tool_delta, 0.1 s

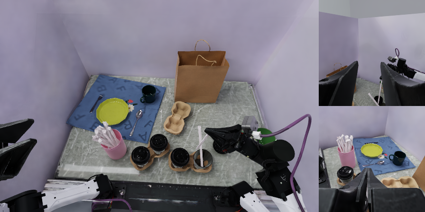R 169 547 269, -85 -14 51, 52 -5 85, 3. L -241 288 137, 72 -58 37, 46 0 -89, 41. Camera 935, 0 83 56, 100 0 0

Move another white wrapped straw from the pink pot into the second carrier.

R489503496502496505497 L500500500500500500499
